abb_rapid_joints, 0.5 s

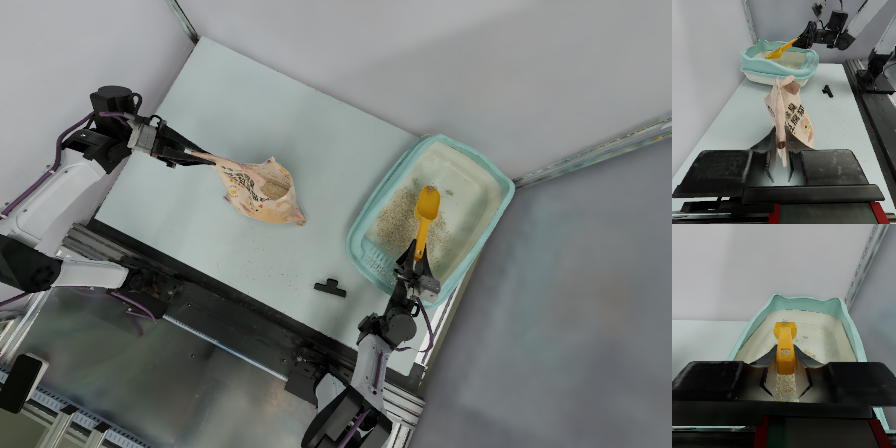R joints -14 93 28 73 -19 4, 429 -354 199, 99 8 13, 9 -100 -2, 21. L joints 7 97 74 -19 83 47, 390 189 256, 21 -98 -7, -98 -20 -8, 10. Camera 313 -176 907, 11 4 -99, 44 -90 1
T_ROB_R: MoveAbsJ [-14.2,93.3,28.0,73.2,-18.6,4.1], vmax, fine, tool0;
T_ROB_R: g_MoveTo 21.4;
T_ROB_L: MoveAbsJ [6.6,97.4,74.0,-19.4,83.3,47.0], vmax, fine, tool0;
T_ROB_L: g_MoveTo 10.2;

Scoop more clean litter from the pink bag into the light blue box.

T_ROB_R: MoveAbsJ [-14.1,98.5,57.3,27.6,-13.0,-3.2], vmax, fine, tool0;
T_ROB_R: g_MoveTo 0.0;
T_ROB_L: MoveAbsJ [7.0,100.8,76.8,-17.1,84.4,42.9], vmax, fine, tool0;
T_ROB_L: g_MoveTo 0.0;
